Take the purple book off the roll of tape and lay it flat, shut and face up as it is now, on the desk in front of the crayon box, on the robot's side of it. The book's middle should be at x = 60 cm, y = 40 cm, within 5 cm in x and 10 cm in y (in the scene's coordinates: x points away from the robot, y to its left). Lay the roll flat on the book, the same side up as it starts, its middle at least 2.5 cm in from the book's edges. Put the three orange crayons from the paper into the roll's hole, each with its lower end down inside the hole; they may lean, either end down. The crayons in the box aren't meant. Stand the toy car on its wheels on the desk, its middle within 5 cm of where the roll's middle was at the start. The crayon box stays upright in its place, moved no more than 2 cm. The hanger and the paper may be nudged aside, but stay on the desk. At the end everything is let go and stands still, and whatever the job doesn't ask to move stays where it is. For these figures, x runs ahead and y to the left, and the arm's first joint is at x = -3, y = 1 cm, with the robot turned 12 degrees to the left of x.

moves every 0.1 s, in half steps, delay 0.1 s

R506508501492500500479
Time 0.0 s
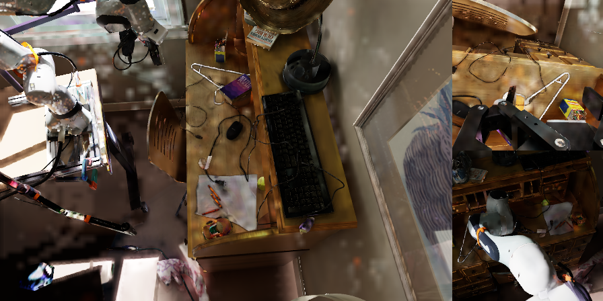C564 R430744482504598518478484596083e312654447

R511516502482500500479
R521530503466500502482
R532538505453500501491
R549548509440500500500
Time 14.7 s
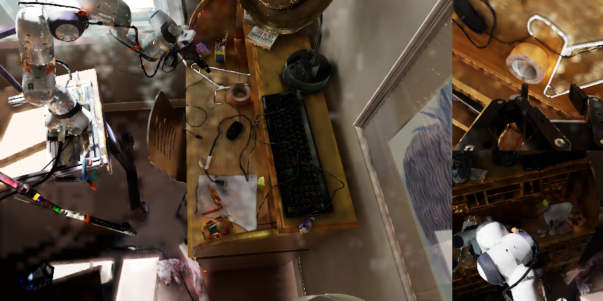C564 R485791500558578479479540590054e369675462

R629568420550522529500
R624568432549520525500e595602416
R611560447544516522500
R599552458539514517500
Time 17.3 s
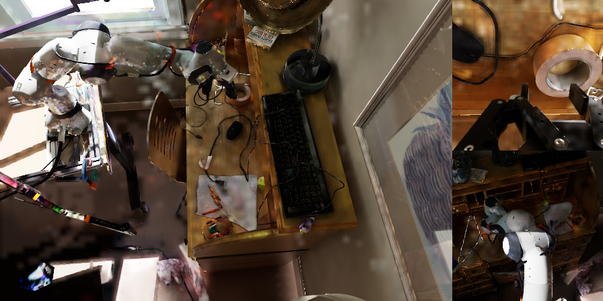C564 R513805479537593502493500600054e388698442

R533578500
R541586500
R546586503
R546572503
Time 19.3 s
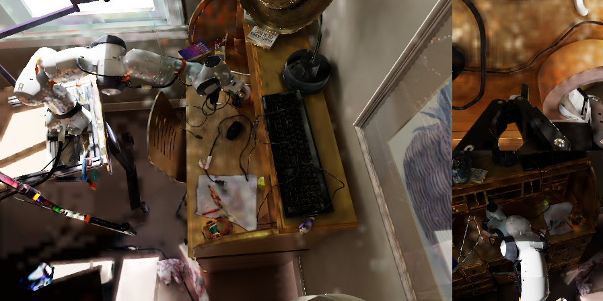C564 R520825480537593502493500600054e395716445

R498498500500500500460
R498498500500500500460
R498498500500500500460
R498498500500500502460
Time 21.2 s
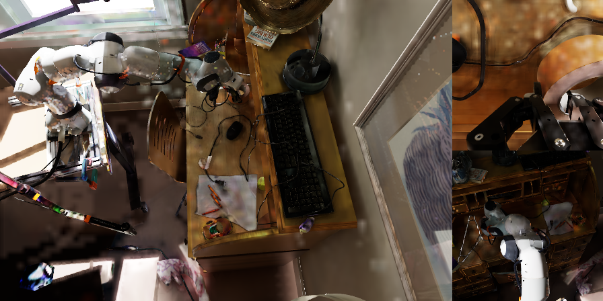C564 R518817483537593502491501600025e393709446

R355424598
R340430612501506498490
R335434619503506497490
R339438617503506495490
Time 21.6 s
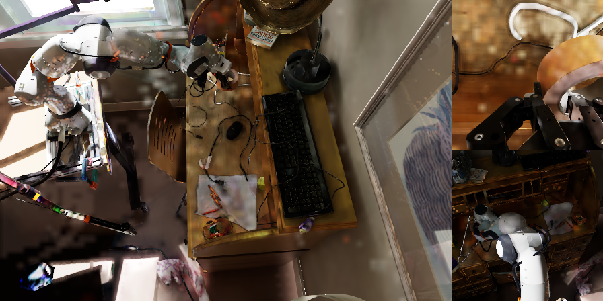C564 R502810498535594503490501600025e387696450

R352442620501508494490e414394578
R365446623501508494490e417410582
R382452633503508493490
R395456644504508493490
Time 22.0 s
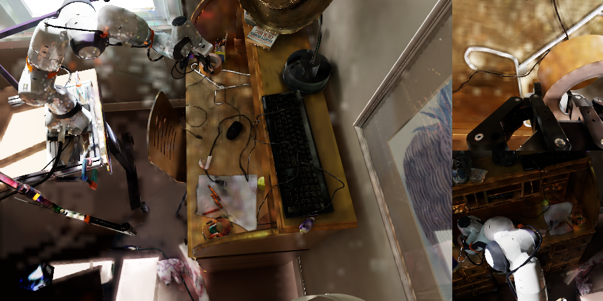C564 R479805523534594501490502599025e378684462

R410466647504508493490
R421474644505508495490
R437484632503508495490
R451488623503508495490
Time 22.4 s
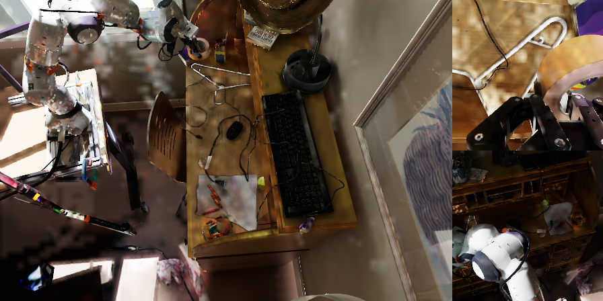C564 R463803547534594502490501599025e372681473

R477514592503508493490
R494544569504506493490
R509564539505506495490
R520572522505506497490e522548542
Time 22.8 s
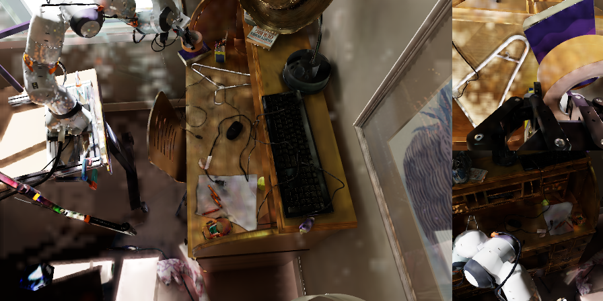C564 R457807558535594500491503600025e371683480

R525560517507506496490e519544535
R525546519509504494490
R520524524511504493490
R518506524511504493490
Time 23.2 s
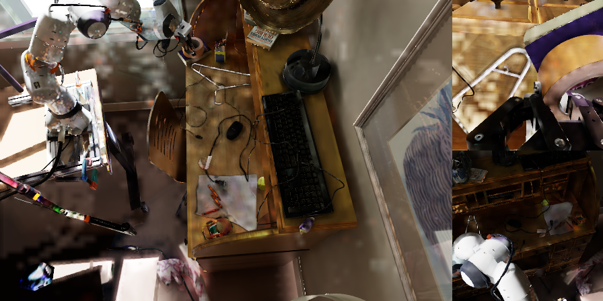C564 R458816557535594499491504600025e374688484

R515500521509504496490
R515500519509504496490
R515500519509504496490
R512500518509504496490
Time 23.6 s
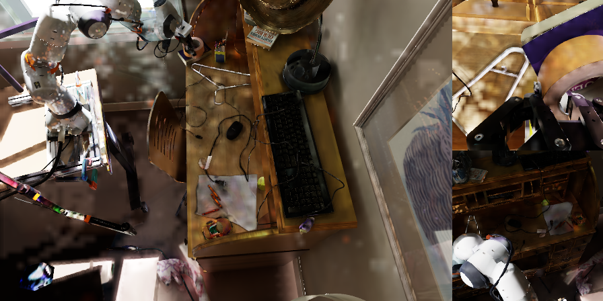C564 R458816557535594500492504600025e374689485

R512498516507502496490
R509498510
R506496507
R503496503
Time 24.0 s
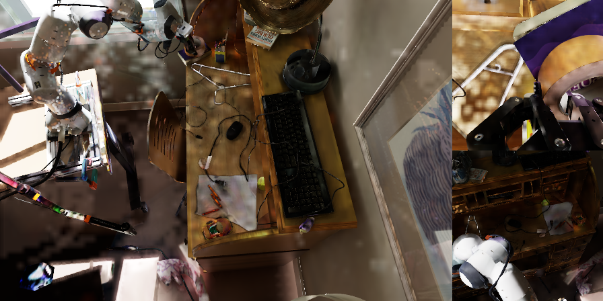C564 R460817559537593502493500600025e374690485

hold
hold
hold
hold
R498498499500500500522
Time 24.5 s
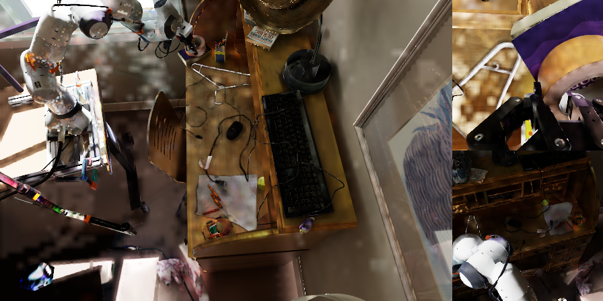C564 R460816560537593503493500600025e374690485

R498498499500500500522
R498498499500500500522
R497500495498500500515
R488484493499500502507
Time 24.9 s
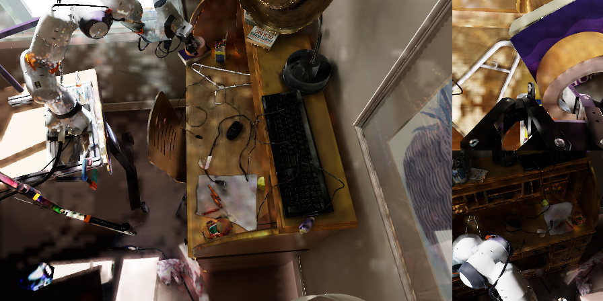C564 R460816560538593503493499600043e374690485

R480464492
R468434487
R456410480499502502500
R462408435497508505500
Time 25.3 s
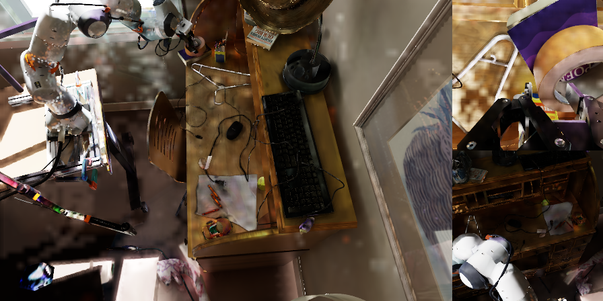C564 R461811561539592504492499600046e373687484

R474414391496512507500
R496432345496518509500
R510448317496518509500
R513462304496518509500
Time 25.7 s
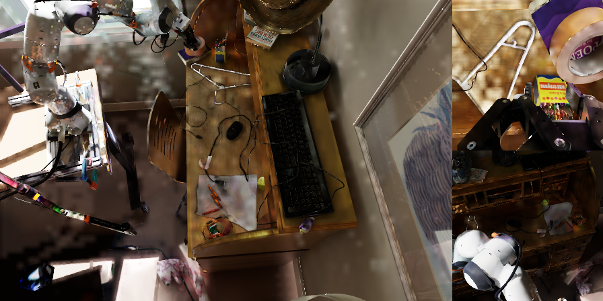C564 R463798549540591502499498600046e367678477

R511470304496518511500
R504476310500520510500
R499480315502522508500
R495486316502522508500e459460450
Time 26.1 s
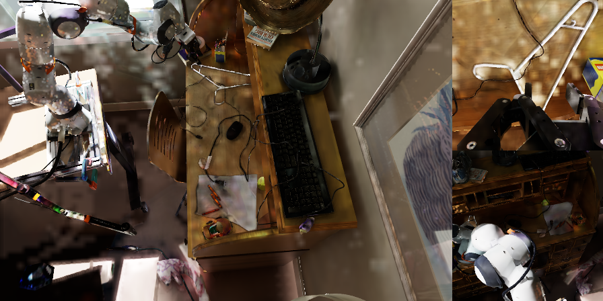C564 R470793520539592495512500599046e364672467

R493490317501522506500
R489492317501524506500
R490494319503526505500
R488496318503526505500
